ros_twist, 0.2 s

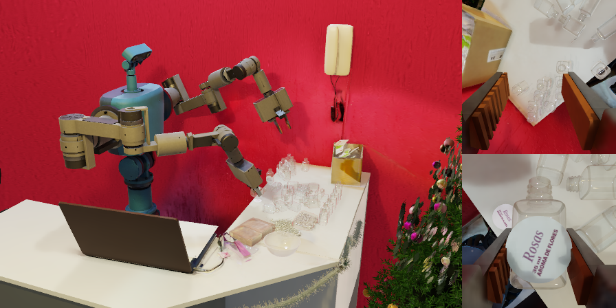R 547 -77 63, 32 38 -86, 77 -64 1, 28. L 582 189 237, 44 9 -89, -71 -57 -41, 34. Camera 1028 -1679 821, -32 88 -34, 94 34 0

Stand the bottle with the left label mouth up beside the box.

right_twist: {linear: {x: 0.000, y: 0.000, z: 0.000}, angular: {x: 0.00, y: 0.00, z: 0.00}}
right_gripper: {position: 0.025}
left_twist: {linear: {x: 0.026, y: -0.230, z: -0.128}, angular: {x: -0.44, y: -0.23, z: 0.24}}
left_gripper: {position: 0.034}
